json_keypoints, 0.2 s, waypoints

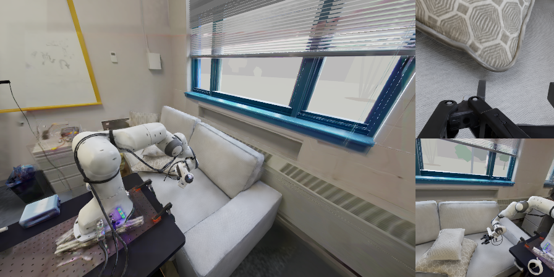R 570 296 51, 31 73 -61, 93 -37 3, 70. Camera -13 -613 1000, 63 64 -44, 73 -69 4
{"arm": {"points": [533.4, 208.3, 124.6, 528.5, 312.4, 49.9, 612.5, 279.0, 52.6]}}

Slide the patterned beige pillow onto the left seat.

{"arm": {"points": [546.6, 216.7, 114.7, 540.9, 318.8, 37.4, 623.9, 284.3, 38.0]}}
